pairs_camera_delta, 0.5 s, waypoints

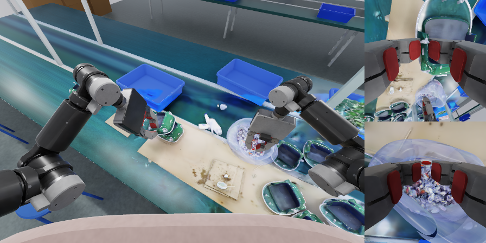R 375 138 827, 0 61 79, -92 -32 24, 21. L -133 45 770, 27 40 88, 16 -92 37, 14. Base. Camera 809, 1 -61 -79

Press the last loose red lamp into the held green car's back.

R: position x=-5 y=-11 z=-28 rotation rx=+0.1 ry=+0.1 rz=+0.0 grip=-1 | L: position x=+0 y=+0 z=+0 rotation rx=+0.1 ry=+0.0 rz=+0.0 grip=-1 | base forward=+0 left=+0 turn_left=+0.0
